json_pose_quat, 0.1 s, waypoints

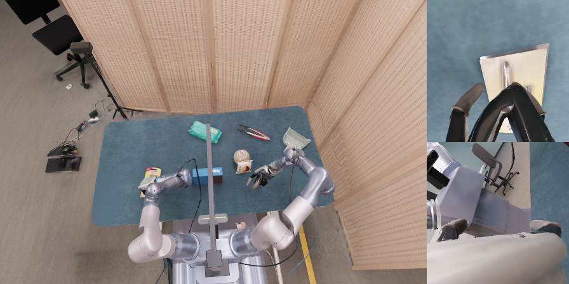R 284 -220 167, -54 82 -18, 49 14 -86, 89, tips -10 72 137, -20 149 143, -23 82 89, -39 73 79, -55 74 71. L 354 335 31, 15 -7 -99, 29 96 -2, 39, tips 24 87 122, 45 122 140, 34 79 81, 48 76 68, 58 79 49. Camera -107 -15 1403, 48 -2 -88, -8 -100 -2
{"right": {"position": [0.284, -0.220, 0.167], "rotation": [0.640, -0.656, -0.399, 0.026], "gripper": 0.089, "thumb": [-0.010, 0.072, 0.137], "index": [-0.020, 0.149, 0.143], "middle": [-0.023, 0.082, 0.089], "ring": [-0.039, 0.073, 0.079], "little": [-0.055, 0.074, 0.071]}, "left": {"position": [0.354, 0.335, 0.031], "rotation": [0.081, 0.143, 0.986, -0.022], "gripper": 0.039, "thumb": [0.024, 0.087, 0.122], "index": [0.045, 0.122, 0.140], "middle": [0.034, 0.079, 0.081], "ring": [0.048, 0.076, 0.068], "little": [0.058, 0.079, 0.049]}}

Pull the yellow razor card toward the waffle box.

{"right": {"position": [0.283, -0.221, 0.168], "rotation": [0.639, -0.658, -0.398, 0.025], "gripper": 0.096, "thumb": [-0.009, 0.073, 0.137], "index": [-0.020, 0.148, 0.144]}, "left": {"position": [0.358, 0.340, 0.026], "rotation": [0.081, 0.147, 0.985, -0.026], "gripper": 0.036}}
